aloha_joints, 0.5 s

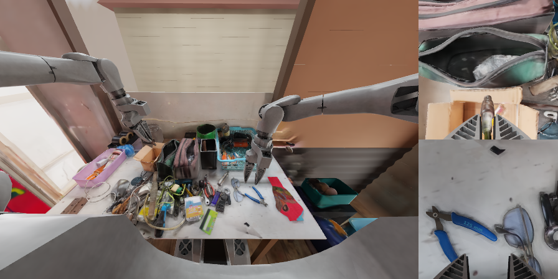R joints 21 -55 -122 -105 1 35 68, 146 -183 89, -16 8 -98, 16 98 5, 41. L joints -33 67 120 -85 -21 5 -78, 311 358 226, 12 -19 -98, -98 13 -14, 12. Base. Camera -231 26 579, 84 0 -55, 0 -100 1
[-0.576, 1.172, 2.088, -1.484, -0.361, 0.087, -1.353, 0.10, 0.362, -0.962, -2.128, -1.834, 0.009, 0.612, 1.188, 0.34, 0.000, 0.000, 0.000]

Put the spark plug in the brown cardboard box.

[-0.355, 1.001, 2.162, -1.187, -0.332, -0.089, -1.118, 0.00, 0.379, -1.076, -2.155, -1.983, -0.492, 0.899, 0.983, 0.35, 0.000, 0.000, 0.000]
